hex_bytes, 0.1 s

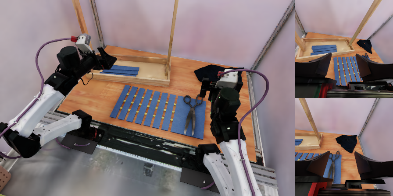R 302 524 502, 28 1 96, 95 -11 -28, 89. L -190 491 655, 49 4 87, 84 -30 -45, 89. Camera 810, 0 77 64, 100 0 0

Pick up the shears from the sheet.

7E37DE81F8127568150007AF7E483683076C810000
